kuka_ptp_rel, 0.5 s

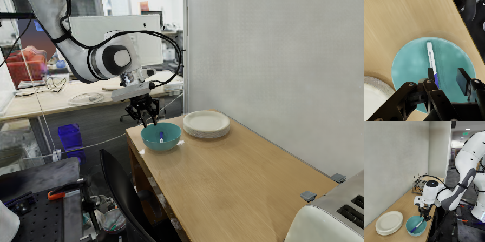R joints 65 23 -32 -134 -6 160 -19, 479 265 127, 23 -14 -96, -83 49 -27, 39. Camera 266 -456 514, 39 80 -46, 90 -44 -1

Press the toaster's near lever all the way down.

PTP_REL {A1 0.04, A2 -0.77, A3 -6.03, A4 -2.65, A5 -5.61, A6 3.14, A7 0.69}
GRIP(38.3)
